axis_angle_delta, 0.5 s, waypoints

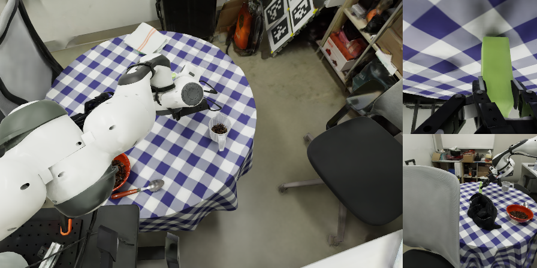R 685 -428 69, 67 21 -71, -30 96 1, 30. Camera 11 -503 921, 46 -2 -89, -5 -100 0

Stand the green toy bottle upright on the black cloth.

position: 0.3 -0.1 -0.5; rotation: -0.44 -0.03 -0.90 0.7; gripper: 0.0
